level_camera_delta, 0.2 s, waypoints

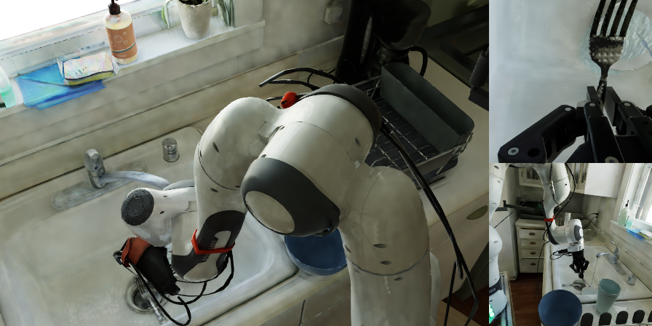R -122 1065 680, 21 92 33, -72 -8 69, 13. Camera 1071, 0 74 67, 100 0 0

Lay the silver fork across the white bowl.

R478534525501501500487
